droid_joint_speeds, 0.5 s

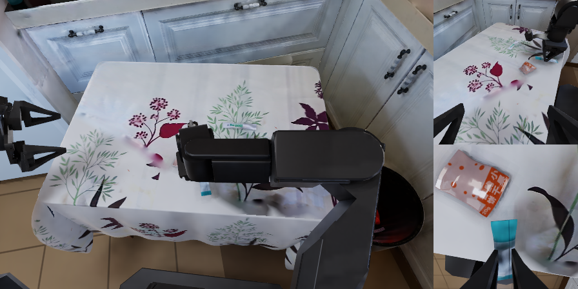R joints -108 10 93 -104 -119 -75 77, 492 14 51, 0 0 -100, 31 -95 0, 15. L joints 48 -66 -7 96 111 -34 -79, 502 333 195, 46 -79 -42, -87 -50 0, 99. Torso joints 300. Base. Camera 208 -78 677, 52 9 -85, 11 -99 -4

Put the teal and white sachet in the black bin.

[-0.02, 0.00, 0.00, 0.01, -0.01, 0.00, 0.00, 1.00, 0.00, 0.00, 0.00, 0.00, 0.00, 0.00, 0.00, 0.01, 0.000, 0.000, 0.000, 0.000]
